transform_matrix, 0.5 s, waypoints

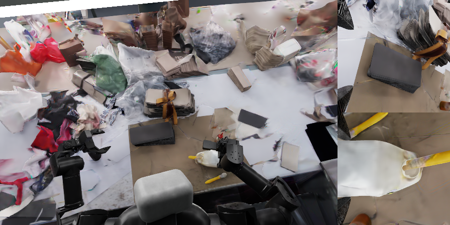R 354 -344 95, 0 0 -100, 98 -21 0, 92. L 465 327 194, 42 -61 -67, -89 -44 -15, 92. Camera 57 -19 1247, 48 -2 -88, -4 -100 0
right matrix: 0.206 0.979 0.002 0.354 0.979 -0.206 0.000 -0.344 0.001 0.002 -1.000 0.095; gripper: 0.092
left matrix: 0.205 -0.885 0.418 0.465 -0.654 -0.441 -0.614 0.327 0.728 -0.148 -0.669 0.194; gripper: 0.092

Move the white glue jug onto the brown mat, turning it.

right matrix: 0.206 0.979 0.003 0.354 0.979 -0.206 0.000 -0.342 0.001 0.003 -1.000 0.137; gripper: 0.076
left matrix: 0.205 -0.884 0.420 0.465 -0.654 -0.442 -0.613 0.327 0.728 -0.149 -0.669 0.194
